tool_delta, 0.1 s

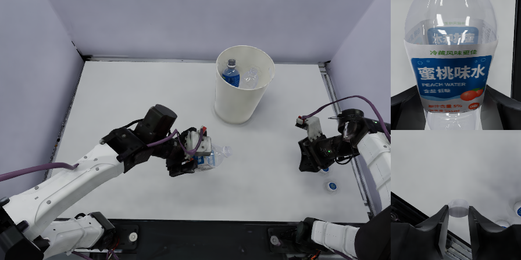R 357 692 238, -35 92 17, 81 21 54, 27. L -5 635 230, 75 66 3, 3 1 -100, 54. Camera 799, 1 88 47, 100 -1 0

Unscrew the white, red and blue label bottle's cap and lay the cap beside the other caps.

R461531513490486514473 L500500500500500500461
